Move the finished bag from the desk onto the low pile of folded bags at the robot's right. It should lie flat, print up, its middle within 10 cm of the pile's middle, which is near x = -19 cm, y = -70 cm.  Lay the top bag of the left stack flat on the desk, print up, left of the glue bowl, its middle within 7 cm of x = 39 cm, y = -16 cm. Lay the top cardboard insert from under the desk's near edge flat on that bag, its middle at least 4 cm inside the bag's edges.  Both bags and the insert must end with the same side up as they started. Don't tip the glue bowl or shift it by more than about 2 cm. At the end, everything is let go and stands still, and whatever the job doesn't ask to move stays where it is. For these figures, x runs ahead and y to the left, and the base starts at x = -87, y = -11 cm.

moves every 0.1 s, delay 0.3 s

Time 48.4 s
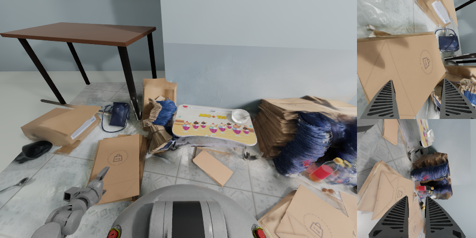C541 R624647251543549576539414533043e556532156 L394700348491567574510427567119e424599214 E500542

L490510497499494496500e498501506
L495503500500497498500e499500503
L497500501
L498499501
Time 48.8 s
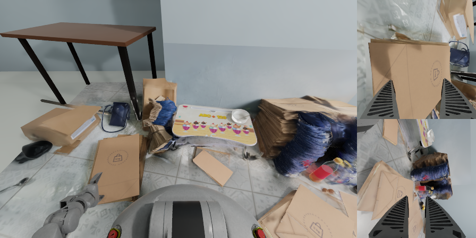C541 R624647251543549576539414533043e556532156 L386709345488570570489429569119e423600219 E500542

L498499500
L498499500
L498500501
L499500501
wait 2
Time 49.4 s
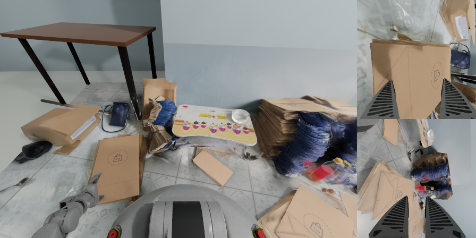C541 R624647251543549576539414533043e556532156 L385709345487570570487429569119e423600219 E500542

hold
L499502500500500500460
L499503500500500500460
L500504500500500500460
L501505500500500500462
L501505501500500501471
